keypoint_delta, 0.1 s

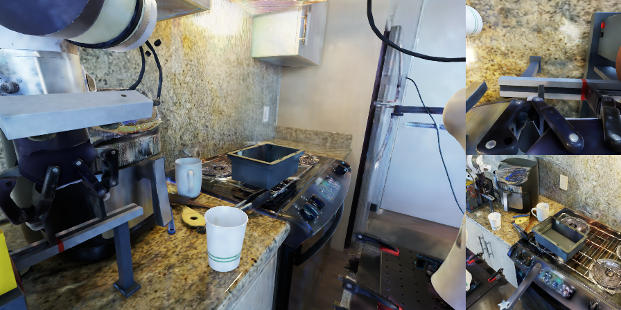R -213 181 282, 5 100 6, -56 8 -83, 56. Camera 319, 1 25 97, 100 -3 0

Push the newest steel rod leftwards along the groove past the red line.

R501492502497501495502500502
